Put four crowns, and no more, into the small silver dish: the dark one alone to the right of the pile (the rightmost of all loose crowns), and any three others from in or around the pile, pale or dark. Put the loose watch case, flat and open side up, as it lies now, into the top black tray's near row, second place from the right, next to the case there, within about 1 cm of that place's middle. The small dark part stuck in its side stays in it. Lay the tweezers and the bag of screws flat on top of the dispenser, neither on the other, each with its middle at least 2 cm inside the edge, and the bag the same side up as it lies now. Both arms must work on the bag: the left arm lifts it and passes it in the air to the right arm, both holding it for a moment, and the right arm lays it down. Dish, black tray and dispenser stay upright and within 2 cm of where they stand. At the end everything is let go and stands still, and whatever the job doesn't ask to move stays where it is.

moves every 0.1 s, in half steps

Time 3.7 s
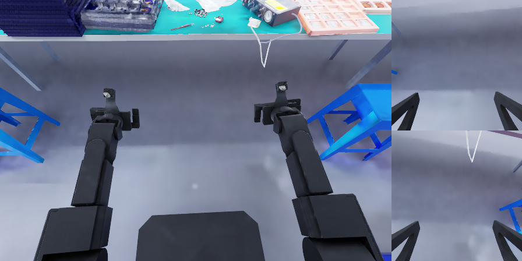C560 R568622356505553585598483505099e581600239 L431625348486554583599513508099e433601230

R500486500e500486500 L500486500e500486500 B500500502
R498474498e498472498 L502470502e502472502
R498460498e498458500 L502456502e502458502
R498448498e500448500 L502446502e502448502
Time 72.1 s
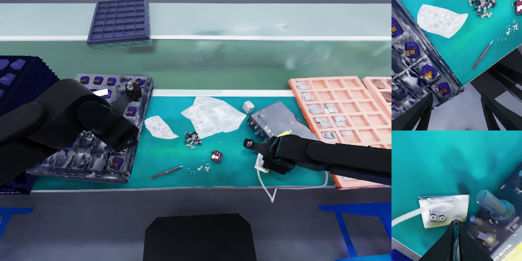C560 R569648308510596524538474589006e628562274 L458605307510599514579500439063e387563258

R502526496
R498526496
R494520494
R488514491
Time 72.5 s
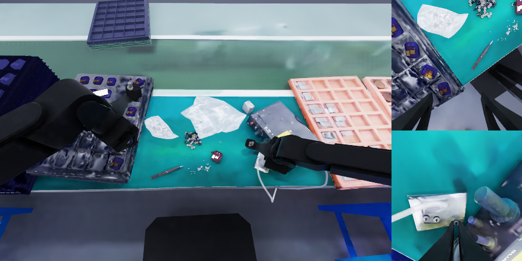C560 R571650309512596524538473588006e628562274 L458605307510599514579500439063e387563258

R484512491
R482510491
R482510491498496502514
R482510491498496502507
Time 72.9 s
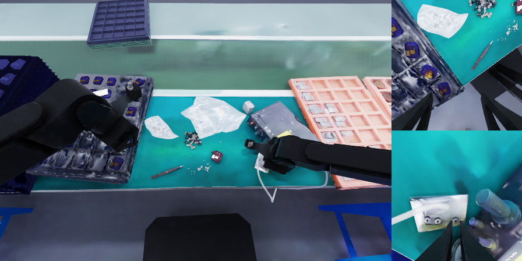C560 R570650309511596524538474589012e627562274 L458605307510599514579500439063e387563258

R488510491
R496506494
R500504496
hold
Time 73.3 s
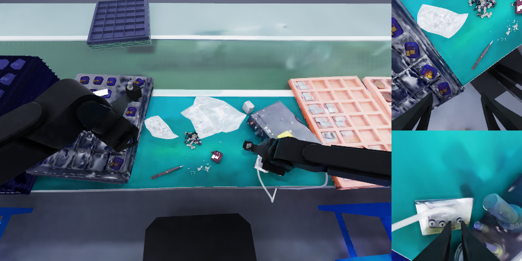C560 R569651308511597524537474589013e627563274 L458605307510599514579500439063e387563258

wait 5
R500484500
R500470500
R478454501498494500500
R458440502498488502500
R437446511500482504500
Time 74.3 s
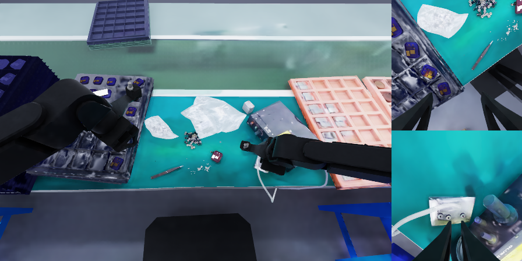C560 R565645307511597521532476592013e626562276 L458605307510599514579500439063e387563258

R422462504496480506500
R410474498494480506500
R444480501498488504500
R448484504498488502500
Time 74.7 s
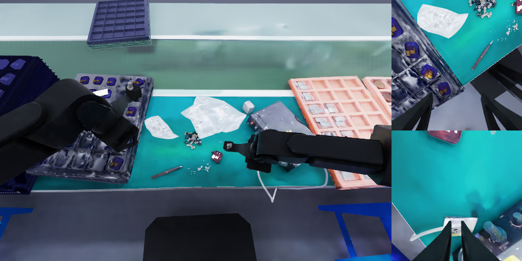C560 R552642305507598518521481596013e619565282 L458605307510599514579500439063e387563258

R442490499496486500500
R414490500496482504500
R444492503498488502500
R454494508498490500506
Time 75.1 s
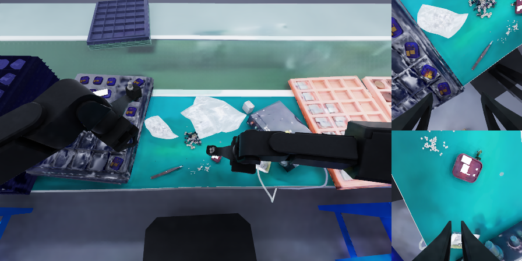C560 R539642304504599515511484598013e611568288 L458605307510599514579500439063e387563258

R450494506496488498506
R422492504496484502505
R444490505498488502500e452490540
R454494506498490500500e454484542
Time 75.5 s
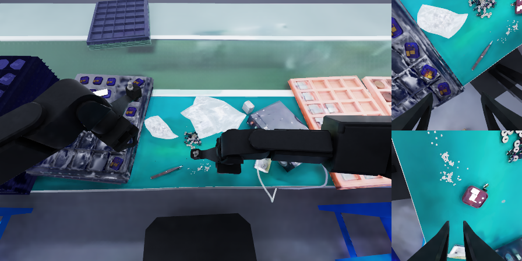C560 R528642302503599512502488599019e601570293 L458605307510599514579500439063e387563258

R450494508498486498500
R424494502496482500500
R444494503498488502500
R454494508498492500505
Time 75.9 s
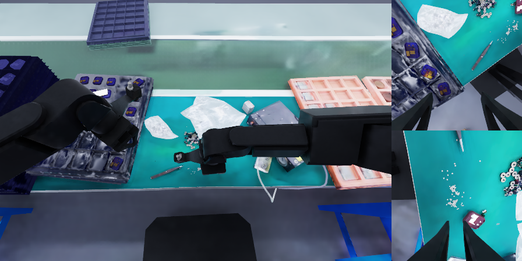C560 R516642301501600509492491599019e590570299 L458605307510599514579500439063e387563258

R450496508496488498505e440478535
R424494506496484500500e418474544
R447488512500488500500
R456494510498490500500
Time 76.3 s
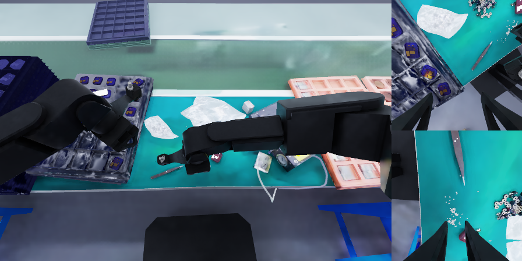C560 R504641300501600506482495598023e578567305 L458605307510599514579500439063e387563258

R452500504496488498500
R426494506498484498500
R444490505498490500500e437472525
R457496510498492500505e443468521
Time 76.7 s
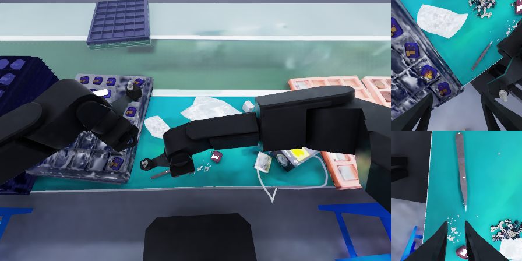C560 R493641298500600501474499597023e567567307 L458605307510599514579500439063e387563258

R465502516500488498505
R455502512498490498500
R456498504498492500500
R473498511500496500500
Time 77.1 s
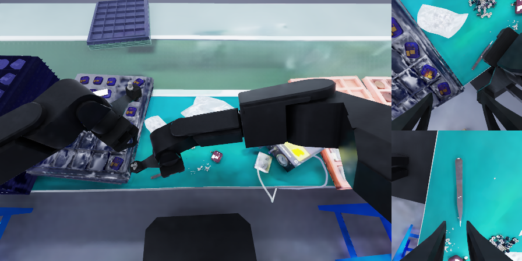C560 R485643298500600499466501594027e557564308 L458605307510599514579500439063e387563258

R491506516
R497512514e486488505
R500512510e486490503
R500510508
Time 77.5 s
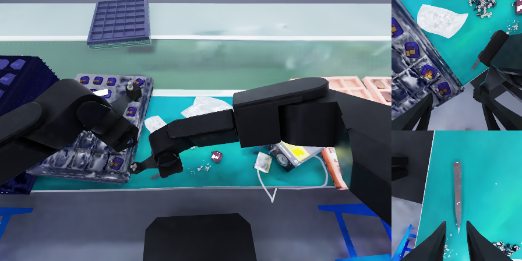C560 R484646298501600499465501594027e554564308 L458605307510599514579500439063e387563258

R497508512
R498510510
R500512506
R500508502
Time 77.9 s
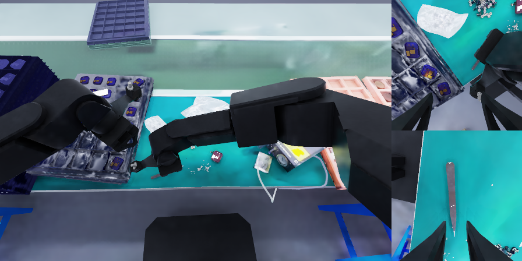C560 R483648300501600500466500594027e553564308 L458605307510599514579500439063e387563258

hold
hold
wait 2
R496500496500496500500
R490504490500494500500
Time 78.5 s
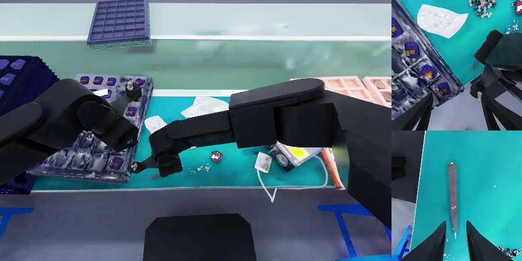C560 R483648299501600500465500594027e552564308 L458605307510599514579500439063e387563258

R492508492
R498512496
R504514500
R504514502
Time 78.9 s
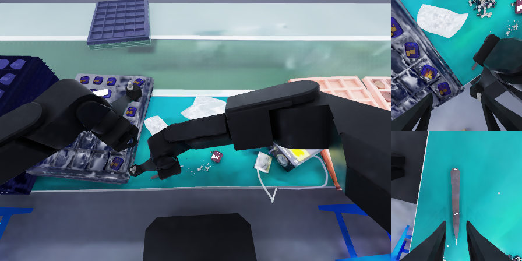C560 R482650299501600500464500593027e551565307 L458605307510599514579500439063e387563258

R500514500
R500514498
R500510498
R502506500e504514492
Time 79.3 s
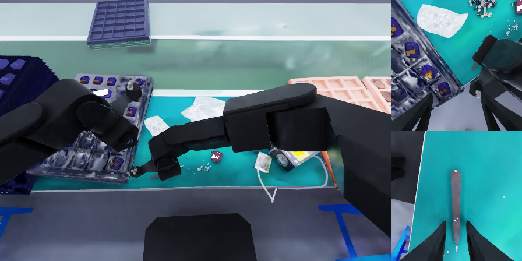C560 R482653298501600500464500593027e550566307 L458605307510599514579500439063e387563258

R502506500e504514492
R498504498
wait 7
R500502498
R502500498
R502500498498502500495
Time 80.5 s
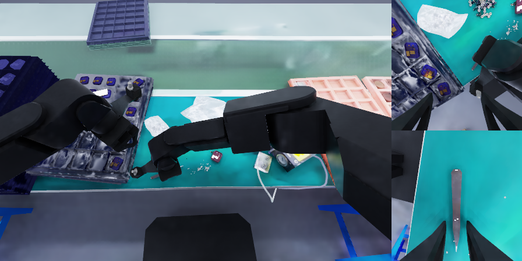C560 R482653298501600501462500593027e550567306 L458605307510599514579500439063e387563258

R502500498498502500495
R500500500498502502494
R500500502500504502494
R502500502500504500494
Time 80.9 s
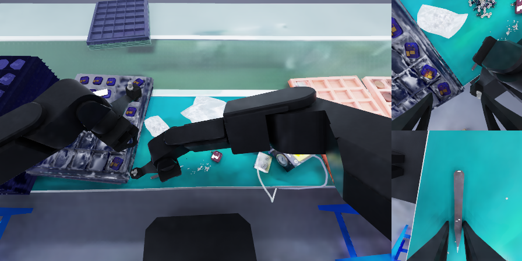C560 R482653298501600500462500592019e550568306 L458605307510599514579500439063e387563258

R502500502500502500494
R502500504500502500494
R502500506500502500494
R502500506500502500495
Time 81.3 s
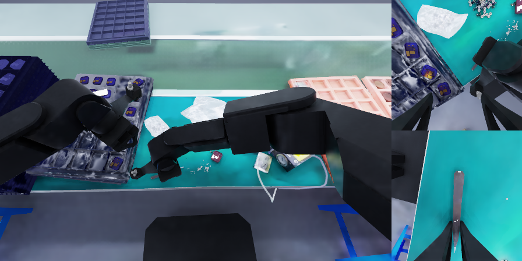C560 R482653298501600500462500593011e550568306 L458605307510599514579500439063e387563258

R502500504500502500495
R502500504500502500495
R502500504500502500495
R504500504500502500507
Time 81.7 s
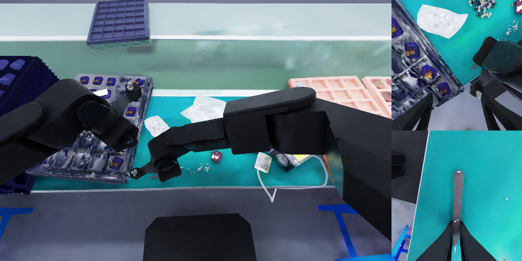C560 R482653298501600500462500593009e550568306 L458605307510599514579500439063e387563258

R504490504
R504480504
R500460502
R500446504
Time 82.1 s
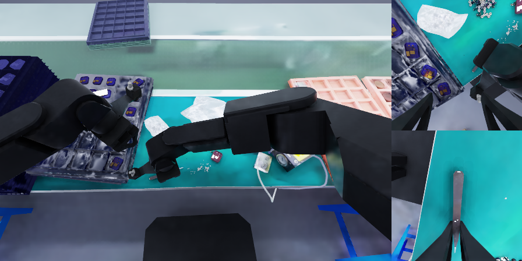C560 R481650296502600499463501593009e550567306 L458605307510599514579500439063e387563258

R501456512
R507476516
R510492510
R510492508
R510492508
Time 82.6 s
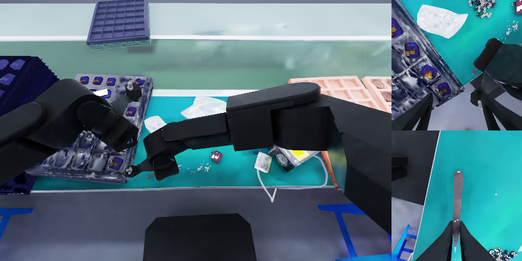C560 R481647297501600500463500593009e551566307 L458605307510599514579500439063e387563258

R510492508
R508494510
R504494508
R500496502
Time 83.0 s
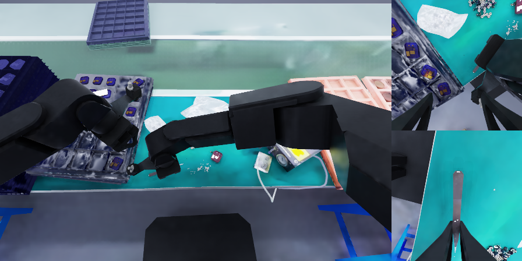C560 R482646298501600500463500593009e552565308 L458605307510599514579500439063e387563258

hold
hold
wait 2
R523486513
R545476524
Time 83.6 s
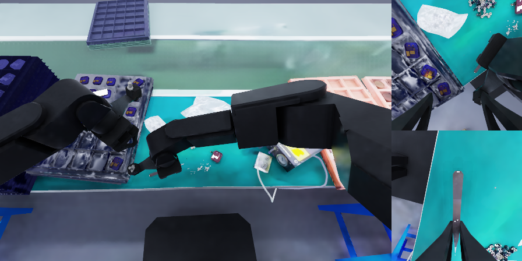C560 R484645299500600499463501593009e555564308 L458605307510599514579500439063e387562258

R562466537 Le491472516
R562466535 Le489462520
R555464529 L490496502
R555466529
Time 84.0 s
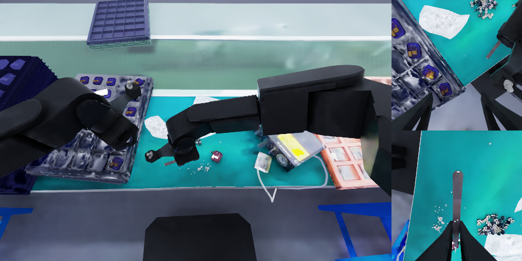C560 R497638306501600500464501593009e568558311 L458605308510598514580501439063e386558261

R557466531 L504500498
R561468531 L504500496e491458524
R561472531 L504500496e491450528
R561476533 L492492504
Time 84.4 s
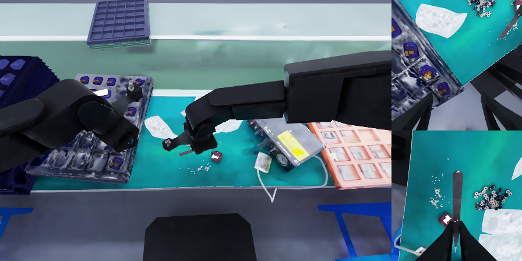C560 R509633312501600500463500593009e579552312 L458605307510599514579501439063e385554263

R563480533
R564486535
R564492537 L502504498e495464518
R566494537 Le495458522
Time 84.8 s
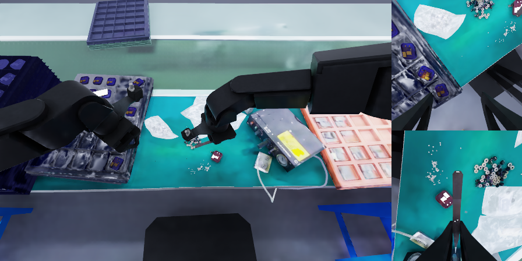C560 R521630317500600499462501593009e589546311 L459606307511599513579499439063e385552264

R568498541 L502498504502508504500
R572500543 L520506503500512500500
R572502545 L532514499498514502500
R574502543 L542518504498518502500e528486551
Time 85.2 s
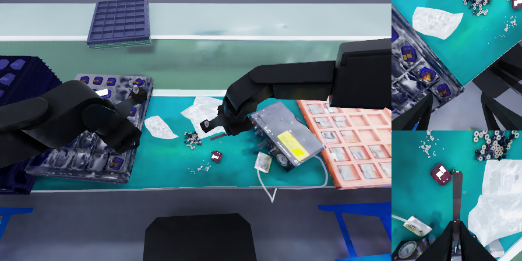C560 R534630324499600499462501592009e597542309 L462607306510599513574501433063e386550268

R574504543 L550518508498524502500e533482562
R576504544 L541520514498524504500
R576502544 L541526512498520504500
R574502543 L543526512498520504500
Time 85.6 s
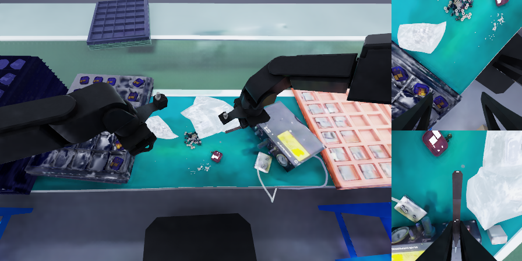C560 R545630330499600499462501592009e603539307 L469609307511599511562502422063e391550275

R574502543e529494485 L545522512498522504500e543482560
R576502544e527496485 L543522514498522504500e545476562
R574504541500506500500 L541522514498522506500
R576508536 L541526512498520506500
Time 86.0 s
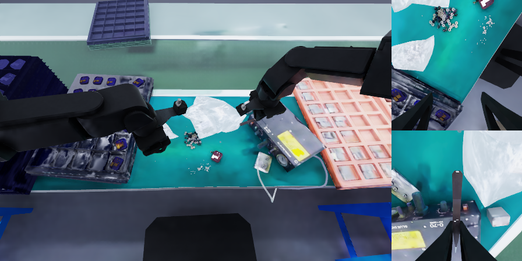C560 R560630338499600499461500592009e608537304 L479613307510599508545502411063e399549285

R574504539500504496500 L542526510498522506500
R574500543502504496500 L539522516500522506500e550478552
R574498545502504498500 L539522516500520506500e552472552
R574512539502506496500 L547524516500526508500
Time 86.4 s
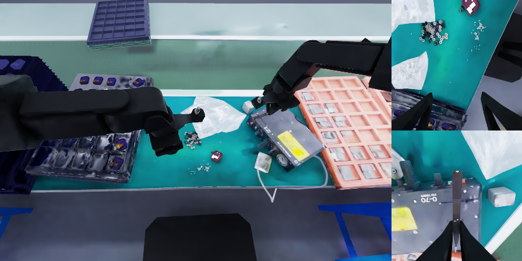C560 R572630345499600500461500592009e610535304 L488616308509599506528503404063e409548293

R570526535502506496500 L557530513498532506500
R547544518 L563532515498532506500
R528556503496502494500 L559530521498530508500
R508546490496500494500 L557530523500532508500e590474552
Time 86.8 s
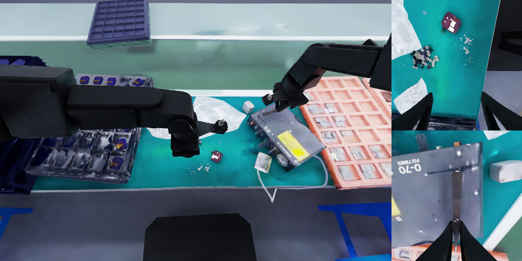C560 R582635350500600502465498594009e610536304 L501621307508600502502501400063e422549301

R491532488496498496500e486524503 L557532523500532508500e594472548
R484514491 L555530523502532510500
R484510495 L557532523502530510500
R484510495498496500514 L551536522502530510500
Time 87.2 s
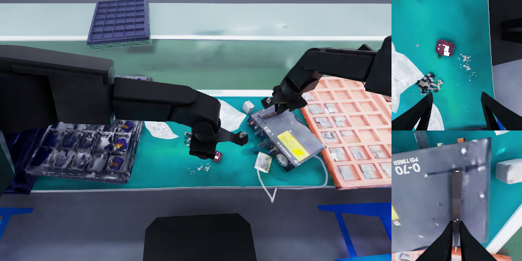C560 R582637350501600502465499594009e609538304 L512625308505600499479500402063e437548308

R486510495498496500513 L545538526502530508500
R488510495498496500509 L533544528502524508500
R494506496 L525546527502518510500
R500492498 L517552523502508508500
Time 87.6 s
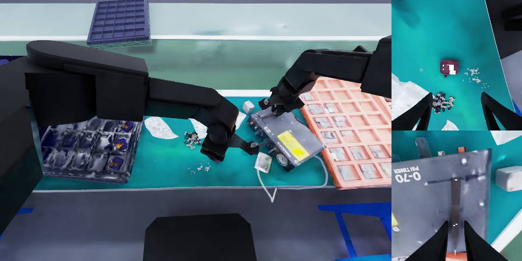C560 R580638349501600501463500593021e608538304 L522633310501600499457500410063e452548310

R500480500 L509552518
R500474502 L500550510500494504500
R500474506 L496540506
R504470510 L498530506
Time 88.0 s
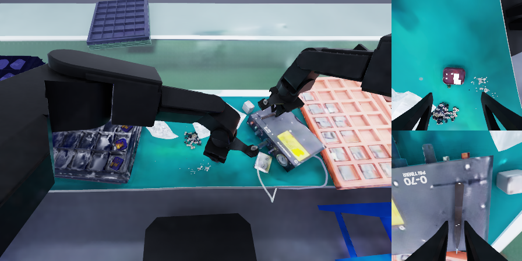C560 R579636348501600499462501593021e608538304 L523640311500600500457500410063e457552310

R508470508 L498526508e512512497
R510470506 L496526506e508512494
R514470507 L498526504
R514472507 L499518512
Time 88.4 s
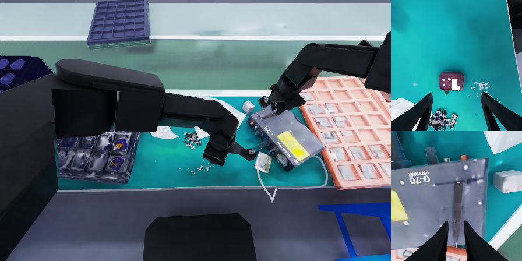C560 R579634348501600499462501592021e609536304 L523644310499600500457499410063e458555308

R512472509 L501516514
R510472508 L502518508
R512476507 L500514506
R512482507 L500508506
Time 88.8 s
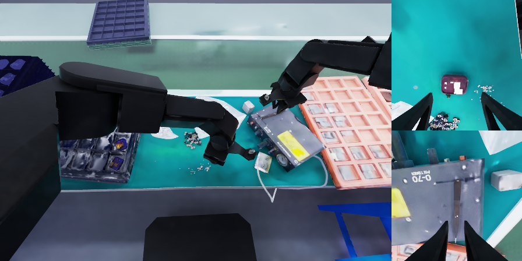C560 R578631348501600499462501592021e610535304 L523646311500600500457500410063e459556308

R514484505 L498506508
R512486507 L498506508
R512486507 L498506508
R514486507 L500504508
R512488505 L498502506
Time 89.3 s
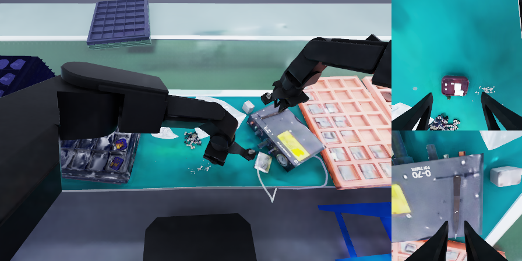C560 R580630349501600500463500593021e611534303 L523647311500600500458499409063e459556308

R504494502 L498500504
L498500504
L500498506
L500496506
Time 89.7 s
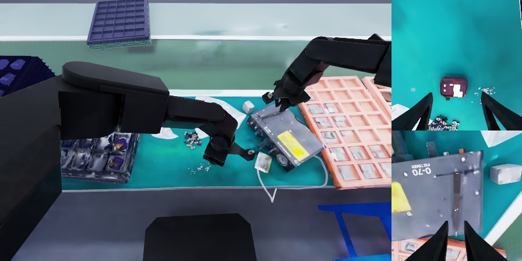C560 R580630349501600500463500593021e611534303 L523648311499600499458499409063e460556308

L500496504
hold
hold
hold
L500508502500502500500
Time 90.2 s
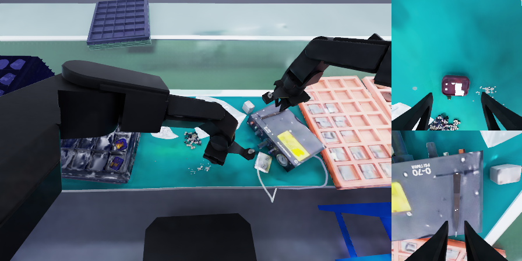C560 R580630349501600500463500593021e611534303 L523647311500600499458499409063e460556308

L500516506500504500500
L500526508
L498530502
L496524498
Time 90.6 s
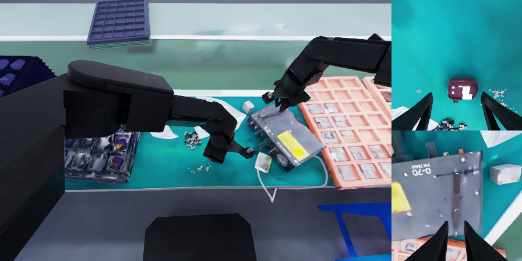C560 R580630349501600500463500593021e611534303 L524650314500600501457501410063e462556308

L496522490
L498516490498500500495
L500510492498500500495
L500508492498500500492
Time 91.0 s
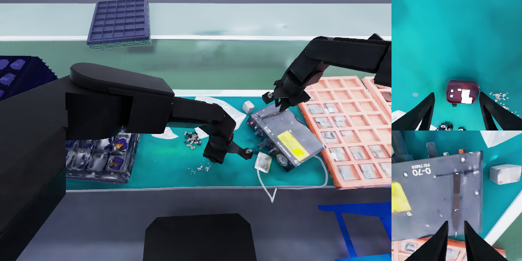C560 R580630349501600500463500593021e611534303 L523651314500600500457500410058e462557308

L500508492498500500492
L500508490498500500492
L500508490498500500492
L500506494500502500492
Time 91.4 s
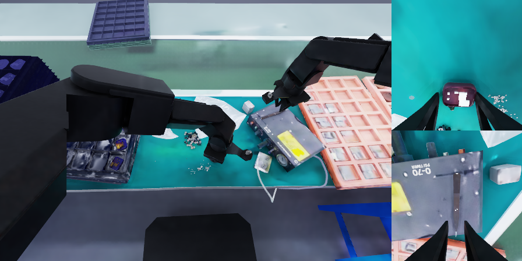C560 R580630349501600500463500593021e611534303 L523652313500600500457500410045e462557307

L502500498500500500492
L502498500500500500492
L502498500500500500492
L502498500500500500492
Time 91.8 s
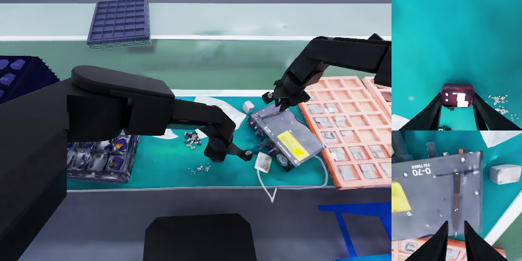C560 R580630349501600500463500593021e611534303 L523653313500600500457500410039e462558307

L502500500500500500495
L502500500500500500495
L500490500500500500506
L500478498
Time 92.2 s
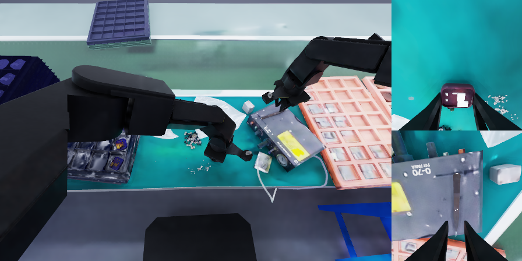C560 R580630349501600500463500593021e611534303 L523653313499600500457499410039e462557307

L500460498e476492503
L502446496e468486507
L506456498
L492478504
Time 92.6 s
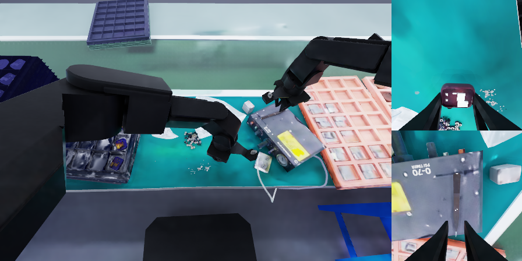C560 R580630349501600500463500593021e611534303 L525647311499600499456499410039e461557308

L490486508
L492488506
L492488508
L496490508
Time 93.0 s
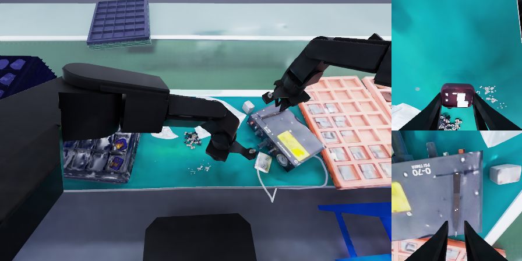C560 R580630349501600500463500593021e611534303 L524646312499600499456499410039e460556308

L498494504
L500496498
hold
hold
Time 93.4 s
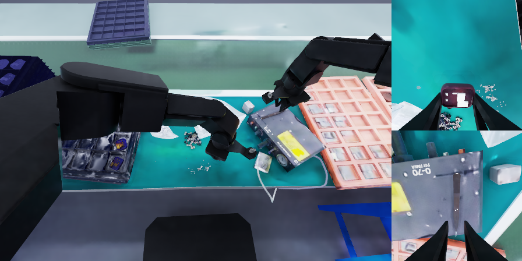C560 R580630349501600500463500593021e611534303 L524646312500600500456500410039e458556308

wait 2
L474486499500496500500
L448474496500494500500
L428466495500492500500
L430464493500492500500
